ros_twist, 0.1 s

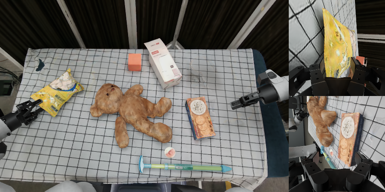R 432 -369 144, -28 81 -52, 18 -49 -85, 75. L 386 526 48, 76 -49 -43, 36 -23 90, 54. Camera 163 5 841, 37 2 -93, 8 -100 1

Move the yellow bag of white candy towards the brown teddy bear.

right_twist: {linear: {x: -0.002, y: 0.001, z: -0.004}, angular: {x: 0.03, y: 0.02, z: -0.01}}
right_gripper: {position: 0.075}
left_twist: {linear: {x: 0.001, y: -0.004, z: -0.003}, angular: {x: 0.00, y: 0.00, z: 0.00}}
left_gripper: {position: 0.054}
